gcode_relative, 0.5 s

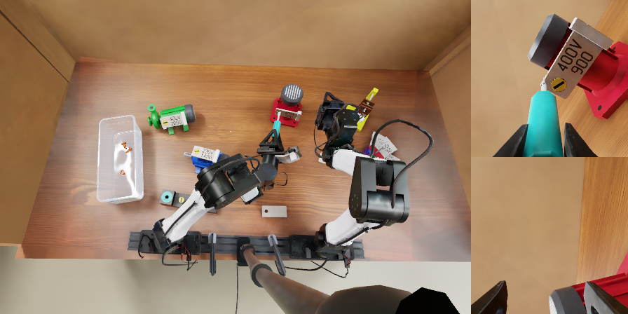R 477 -263 166, 97 4 -25, -25 5 -97, 53. L 369 -95 113, 98 -19 3, -7 -50 -86, 22. Camera -37 23 930, 36 2 -93, 4 -100 -1

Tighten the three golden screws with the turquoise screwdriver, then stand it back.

T1 G91 G1 X0.0 Y0.0 Z0.0 A0.0 B0.0 C0.0 S54.0
T2 G91 G1 X1.1 Y0.2 Z-0.1 A-52.0 B8.6 C-5.0 S0.0
